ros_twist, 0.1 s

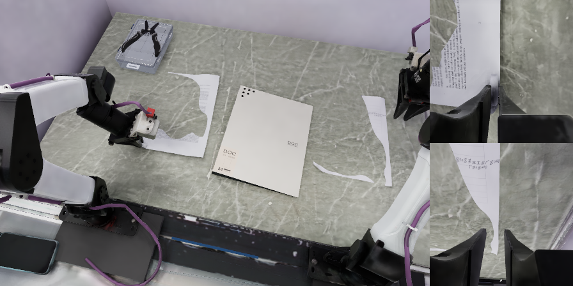R 425 -417 78, 5 1 -100, 0 -100 -1, 23. L 206 273 34, 8 -56 -82, -100 -5 -6, 8. Camera -107 -7 717, 46 10 -88, 21 -98 0

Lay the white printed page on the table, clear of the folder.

right_twist: {linear: {x: 0.000, y: 0.000, z: 0.000}, angular: {x: 0.00, y: 0.00, z: 0.00}}
right_gripper: {position: 0.024}
left_twist: {linear: {x: -0.004, y: 0.023, z: -0.010}, angular: {x: 0.00, y: 0.00, z: 0.00}}
left_gripper: {position: 0.000}
